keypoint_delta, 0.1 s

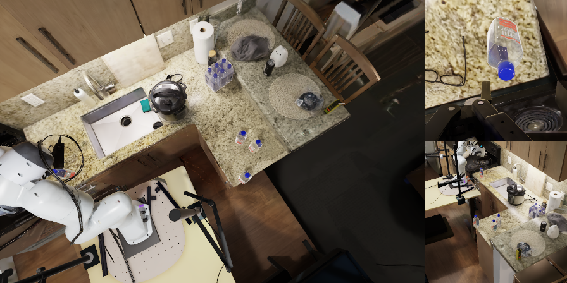R -904 1154 214, -33 94 -5, 18 1 -98, 63. Camera 1458, 0 96 30, 100 0 0

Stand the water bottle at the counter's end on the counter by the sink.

R540456491504502502505500494
